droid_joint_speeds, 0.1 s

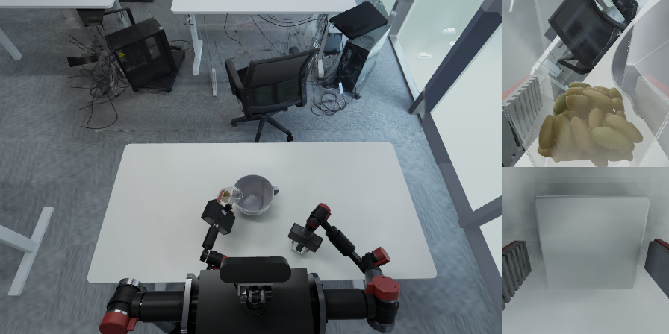R joints 137 -70 -133 -96 48 116 -99, 301 -240 36, 0 0 -100, 53 85 0, 70. L joints -63 -118 132 -113 53 26 32, 479 110 206, 95 -27 -18, -31 -64 -70, 57. Camera -88 17 1369, 53 -1 -85, -1 -100 1

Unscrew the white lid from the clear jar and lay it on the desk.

[0.09, -0.03, 0.08, -0.06, 0.07, 0.17, 0.04, 0.00, 0.00, 0.00, 0.00, 0.00, 0.00, 0.00, 0.00, 0.77]
